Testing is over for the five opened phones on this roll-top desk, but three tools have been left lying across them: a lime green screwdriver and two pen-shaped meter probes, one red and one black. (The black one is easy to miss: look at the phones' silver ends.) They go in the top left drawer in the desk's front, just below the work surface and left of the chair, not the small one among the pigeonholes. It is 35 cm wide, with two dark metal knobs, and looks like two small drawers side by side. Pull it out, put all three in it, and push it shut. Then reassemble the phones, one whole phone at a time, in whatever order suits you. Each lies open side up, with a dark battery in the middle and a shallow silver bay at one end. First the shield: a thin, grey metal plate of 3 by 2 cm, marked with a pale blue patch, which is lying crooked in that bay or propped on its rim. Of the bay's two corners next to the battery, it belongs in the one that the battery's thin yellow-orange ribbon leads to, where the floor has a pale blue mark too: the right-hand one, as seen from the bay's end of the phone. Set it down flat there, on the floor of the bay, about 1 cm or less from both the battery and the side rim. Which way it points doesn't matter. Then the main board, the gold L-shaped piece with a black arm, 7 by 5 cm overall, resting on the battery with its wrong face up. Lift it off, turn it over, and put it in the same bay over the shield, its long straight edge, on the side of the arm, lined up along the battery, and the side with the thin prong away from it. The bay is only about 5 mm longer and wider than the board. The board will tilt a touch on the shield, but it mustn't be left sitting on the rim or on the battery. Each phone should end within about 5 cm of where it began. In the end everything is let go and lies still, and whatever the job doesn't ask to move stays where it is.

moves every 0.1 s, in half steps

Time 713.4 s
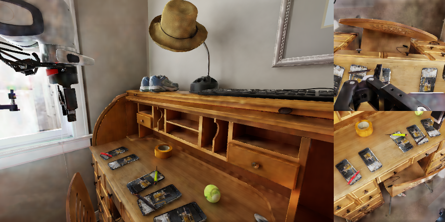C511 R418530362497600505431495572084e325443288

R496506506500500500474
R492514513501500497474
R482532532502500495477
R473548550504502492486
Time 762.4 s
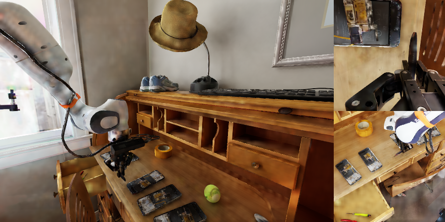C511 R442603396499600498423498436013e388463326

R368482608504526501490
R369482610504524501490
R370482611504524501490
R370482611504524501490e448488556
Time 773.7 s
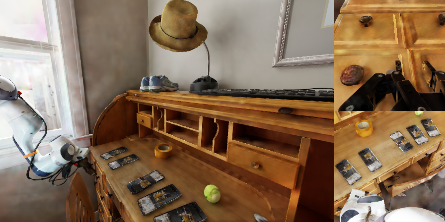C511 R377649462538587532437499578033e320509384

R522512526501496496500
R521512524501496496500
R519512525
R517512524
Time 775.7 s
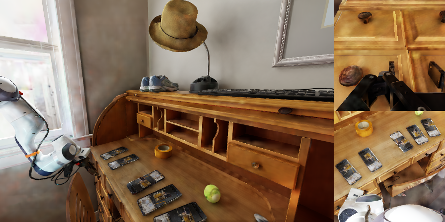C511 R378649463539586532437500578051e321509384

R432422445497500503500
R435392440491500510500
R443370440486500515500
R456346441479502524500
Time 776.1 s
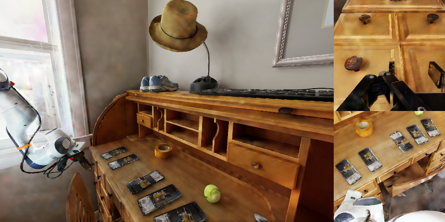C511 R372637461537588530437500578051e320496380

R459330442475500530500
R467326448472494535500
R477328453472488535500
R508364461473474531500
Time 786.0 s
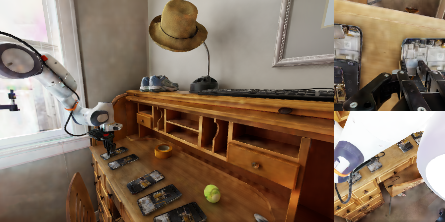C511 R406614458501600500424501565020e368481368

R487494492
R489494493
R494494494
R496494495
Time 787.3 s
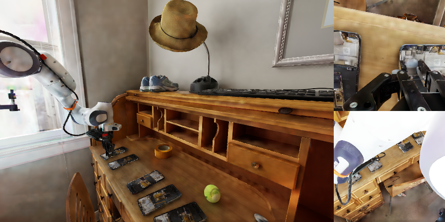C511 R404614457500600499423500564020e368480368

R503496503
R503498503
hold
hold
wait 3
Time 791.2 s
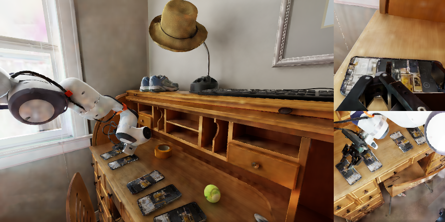C511 R413606474431549553560498580058e397509358

R500532500494506500500
R500532500494506500500
R500532500494506500500
R498528501494506500500
R498520501496504499500
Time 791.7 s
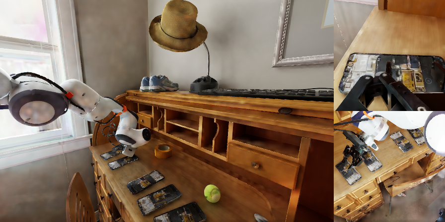C511 R413609474432550554561499579058e397510358

R498510501
hold
hold
hold
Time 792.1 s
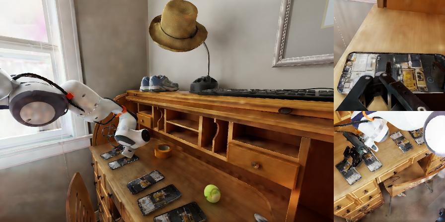C511 R412611474432550554562500578058e397510358

hold
R502496499
R502496499
R502496499
R502496499
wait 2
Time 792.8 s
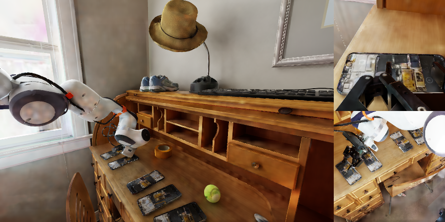C511 R413610475432550554562500578058e397510358

hold
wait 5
R499504498
R499508498
R499512498
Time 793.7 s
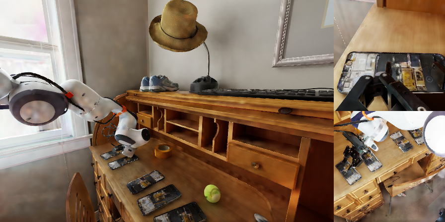C511 R413610474433551553562500578058e397510359

R497518499
R497518499
R496520499
R496520501
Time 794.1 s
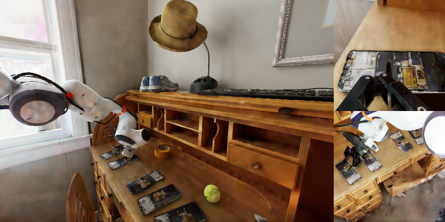C511 R413611474433551553562500578058e397510359

R498520501
R499518503
R499516503
R499514504
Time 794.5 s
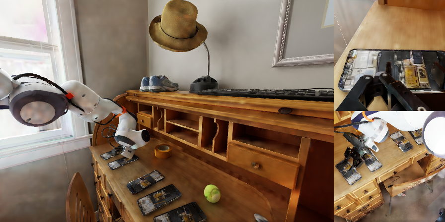C511 R413612474432551553562501578058e397511359

R501512504
R501512504
R501512504
R502508506
R502506506
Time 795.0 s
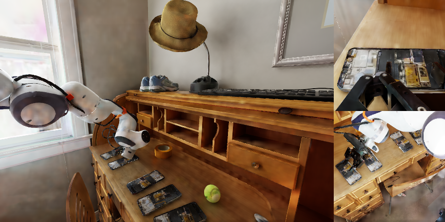C511 R413613474432551553562501578058e397512359

R501506504
R499504503
R498504501
R497504499
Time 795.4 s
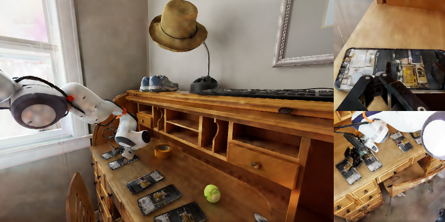C511 R413613474432551554562500578058e397512359

R497504499
R497504499
R497504499
R499504496
R499504496
R499504496
R499502496500500500460
R499500496500500500460
R499502496500500500460
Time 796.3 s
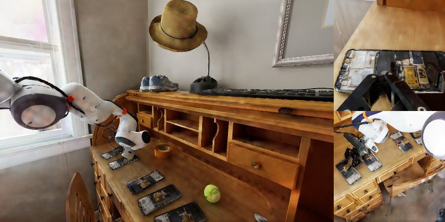C511 R413613475432550554562500578046e397513359

R501502497497500499460
R501504497497500499460
R501504497497500499460
R501498497497500499460
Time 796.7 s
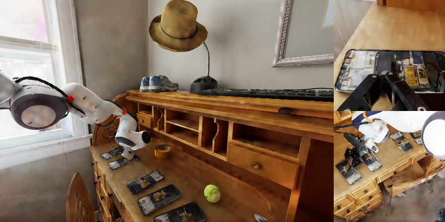C511 R413613475432550554562500578045e397512359

R501492497
R501480497
R501466497497500497490
R501456497488494485490
R501446497481488475490
R501440497468478458490
R501436496457474445490
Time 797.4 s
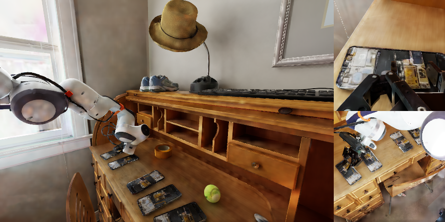C511 R413611474435561545556498583045e394509361

R503434497455470433490
R506432500456470429490
R509434497459472425490
R514438493463474426490
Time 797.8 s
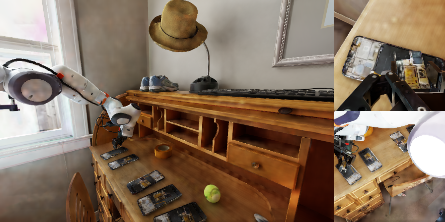C511 R412606476456588520539498592045e382499369

R518442490469474424490
R518444485471474423490
R517450481475474424490
R514454480479474423490
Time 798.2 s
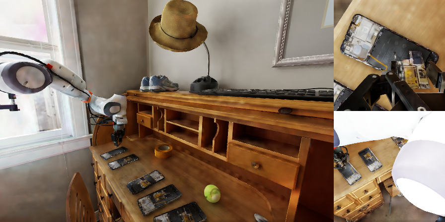C511 R414603477492600503522498598045e368493375

R514458478484474423490
R513460476486474422490
R513460476492476422490
R513460476496476423490
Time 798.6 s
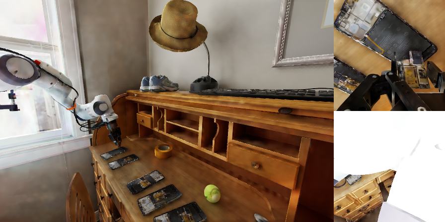C511 R415602479533594499504500600045e353490378

R510460475501476423490
R510460475503474425490
R511464477506478432490
R512474481510480439490
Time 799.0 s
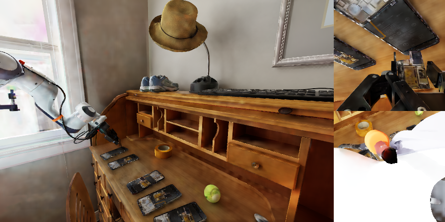C511 R415600478566575508487501599045e336490380

R514490485510488456490e405532506
R517504488509494471490e433538509
R519508493507500485490
R520506497506502492490
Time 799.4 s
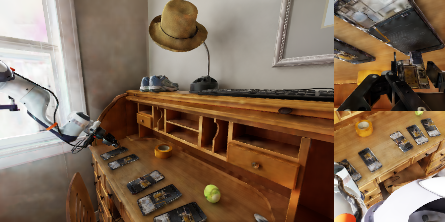C511 R414604476576564513481502598045e325495381

R522498501507504495490
R520490503508504497490
R517488505508504499490
R514488504506504500490
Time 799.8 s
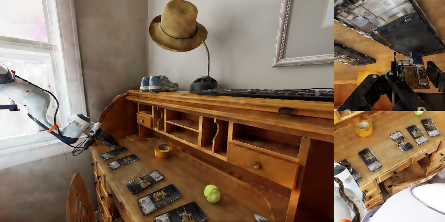C511 R415606476576563514481502598045e324497382

R512488504506504500490
R512488504506504500490
R512488504506504500490
R512488504506504500490
R512488504506504500490
R511488502504504499490
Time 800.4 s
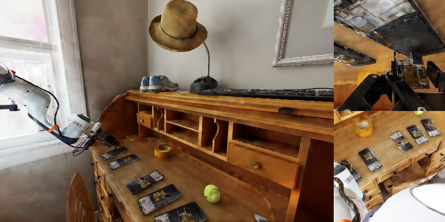C511 R416606476576563514481501598045e324498382

R511488502
R508488504
R505490502
R503494501
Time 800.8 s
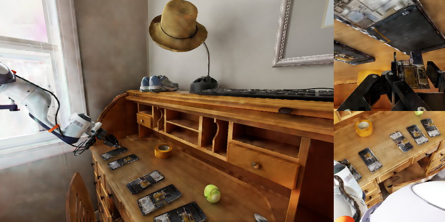C511 R417605476577563514482499598045e325498382

R499496498
R499498496
R499498496
R499498496
R497498497
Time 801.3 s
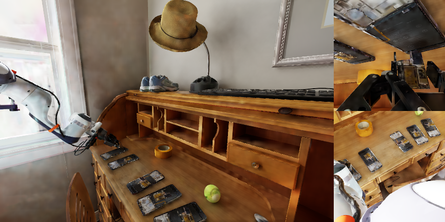C511 R417604476577562514482500598045e325498382

R497500497
R497500497
R495500498
R495500498
R495500498501500502523
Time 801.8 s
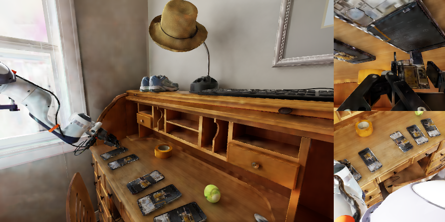C511 R417604476577562514483500598045e325498382

R496498499501500502523
R496498499501500502523
R497498499501500502516
R497492499501500502508
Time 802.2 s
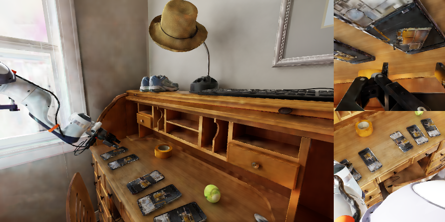C511 R417604477577562514482500598068e325497382

R499488496
R499478496499500504500
R498468494498500507500
R492474490493500524500
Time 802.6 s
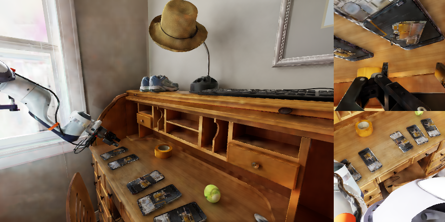C511 R416601478576563514483498598068e327495381

R489486487490500539500
R485502486487500560500
R485510486485500573500
R483514489486498581500
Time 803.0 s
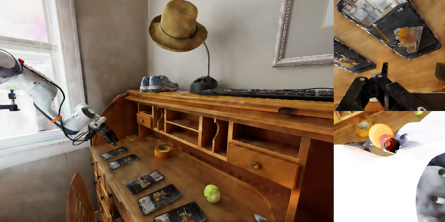C511 R414602476557582509484500599068e340486378

R483518493487498583500
R481524494488498581500
R477536495488498581500
R476550498490498569500
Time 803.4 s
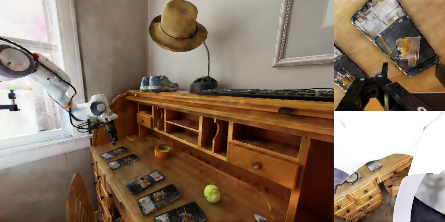C511 R411601474521598503483501599068e359483373

R480560503493498558500
R487568507494500538500
R491572510498500524500
R493564511499502515500
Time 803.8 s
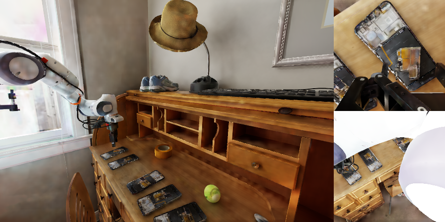C511 R409604474504600501482500598068e366487372

R494554508500502511500
R499544504499502509500
R503538501499502509500
R504536499500502506500
